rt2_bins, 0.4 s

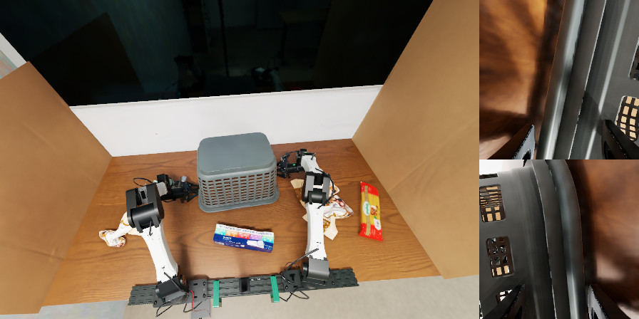R 538 -220 27, 20 89 -40, -8 -39 -92, 41. L 452 213 30, 31 -84 -46, 23 -40 89, 42. Camera -63 2 894, 63 -3 -77, -9 -100 -3

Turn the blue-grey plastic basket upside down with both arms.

0 129 111 136 124 124 124 147 111 148 139 129 124 125 146
